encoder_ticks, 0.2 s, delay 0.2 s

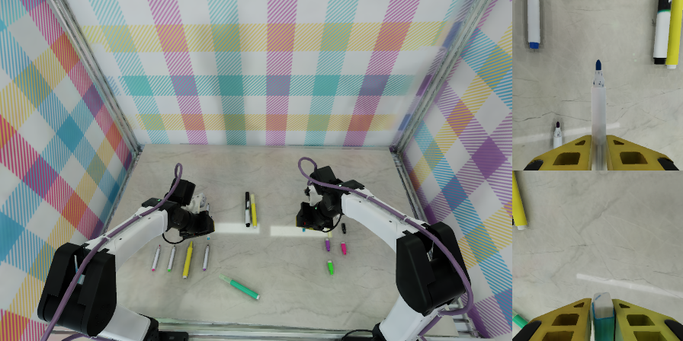R joints 22 100 71 -46 -18 26, 328 -120 96, 12 37 -92, 0 -93 -38, 11. L joints -13 88 55 -36 17 -23, 312 181 87, 25 -36 -90, 7 -92 39, 8. Camera -80 4 868, 63 3 -77, 3 -100 -2
2299,3190,2861,1529,1845,2339,11,1896,3050,2668,1644,2244,1784,8

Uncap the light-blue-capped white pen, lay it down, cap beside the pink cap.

2198,3032,2698,1383,1990,2194,0,2073,3151,2801,1566,2148,2044,0
